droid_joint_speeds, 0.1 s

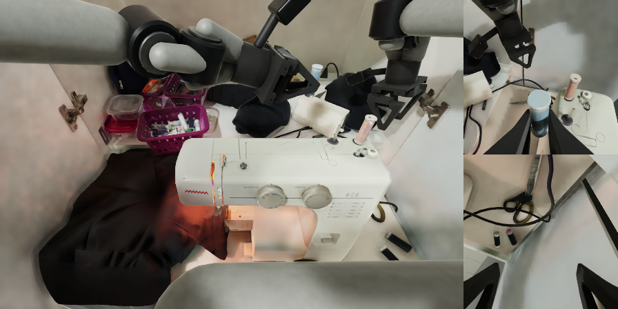R joints -87 35 -84 -69 12 77 -85, 490 -311 225, -25 -14 -96, 58 -82 -4, 70. L joints -98 57 -91 -119 86 0 -28, 404 -67 368, 14 -92 -36, -98 -18 8, 15. Torso joints 593. Base. Camera 62 61 558, 69 0 -72, -1 -100 -1

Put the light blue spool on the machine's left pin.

[0.00, 0.00, 0.00, 0.00, 0.00, 0.00, 0.00, 0.22, 0.03, -0.11, -0.01, -0.13, -0.18, -0.18, 0.00, 1.00, 0.000, 0.000, 0.000, 0.00]
